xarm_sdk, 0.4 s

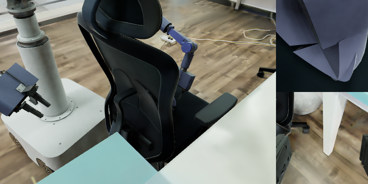R 374 -299 875, 63 34 -70, 48 -88 1, 41. L 498 390 540, -8 -36 -93, -98 19 1, 82. Camera 906 -510 1353, -46 62 -64, 80 60 0
right.set_servo_cartesian([374.3, -298.6, 874.7, 179.5, -45.4, 28.8])
right.set_gripper_position(421)
left.set_servo_cartesian([497.7, 390.4, 540.1, 179.6, -21.5, -101.0])
left.set_gripper_position(845)

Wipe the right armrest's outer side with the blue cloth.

right.set_servo_cartesian([374.5, -298.8, 874.5, 179.5, -45.4, 28.9])
right.set_gripper_position(426)
left.set_servo_cartesian([497.6, 386.1, 525.0, 179.7, -21.4, -101.0])
left.set_gripper_position(847)
